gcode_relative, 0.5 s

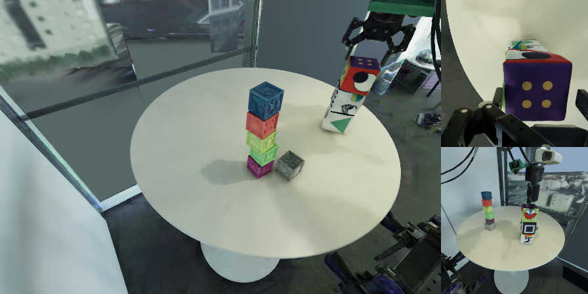R 585 -226 237, 1 1 -100, 83 55 2, 88. Camera 294 433 518, 59 -35 -72, -53 -85 -2

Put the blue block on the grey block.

G91 G1 X0.4 Y115.7 Z28.8 A3.2 B2.0 C-8.5 S87.7
